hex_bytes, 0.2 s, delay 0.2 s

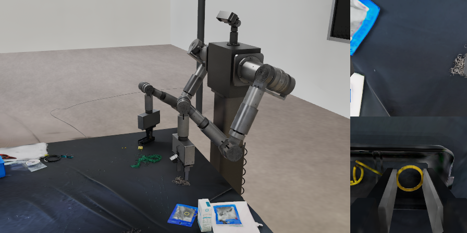R -156 842 1942, -1 100 -1, 60 1 80, 19. L 32 751 1339, -1 100 -3, -35 3 94, 80. Camera 872, 0 34 94, 100 0 0

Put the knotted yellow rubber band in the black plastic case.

7FE8088167FA809800939800800800800800800000
